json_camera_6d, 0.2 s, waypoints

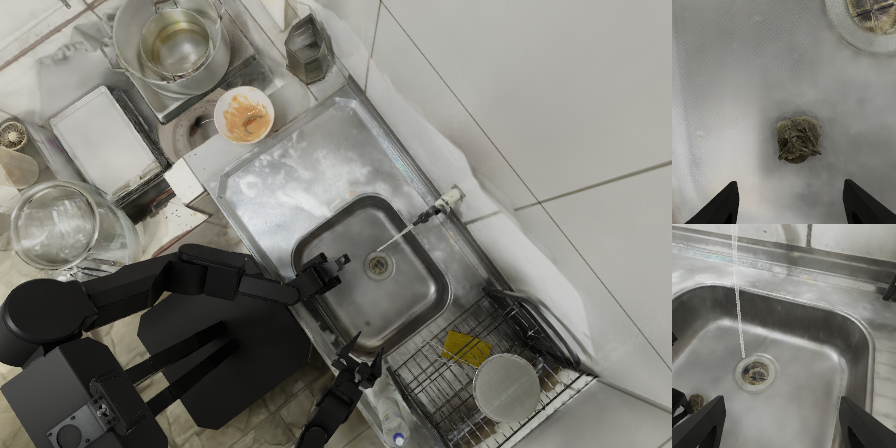R 82 293 987, 52 -70 49, 82 57 -6, 63. L -18 134 1218, 32 -12 94, 53 84 -7, 57. Camera 1287, 0 -10 -99
{"right": {"position": [0.082, 0.293, 0.987], "rotation": [0.235, -0.430, -0.871, 0.823, 0.565, -0.057], "gripper": 0.063}, "left": {"position": [-0.018, 0.134, 1.218], "rotation": [0.783, -0.525, -0.333, 0.534, 0.842, -0.072], "gripper": 0.057}}

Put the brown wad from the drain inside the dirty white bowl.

{"right": {"position": [0.082, 0.294, 0.986], "rotation": [0.232, -0.438, -0.869, 0.823, 0.564, -0.065], "gripper": 0.065}, "left": {"position": [-0.004, 0.133, 1.240], "rotation": [0.784, -0.525, -0.332, 0.533, 0.843, -0.074], "gripper": 0.057}}
